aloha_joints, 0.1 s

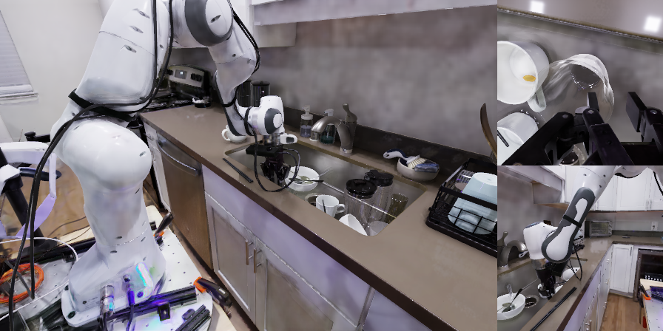R joints 14 32 -1 -116 -16 143 16, 559 98 -59, -6 -19 -98, -21 96 -17, 34. Camera -20 -506 458, 53 72 -46, 80 -60 -2
[0.239, 0.565, -0.023, -2.032, -0.283, 2.491, 0.274, 0.39]

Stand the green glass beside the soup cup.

[0.227, 0.601, -0.021, -2.025, -0.275, 2.537, 0.264, 0.39]
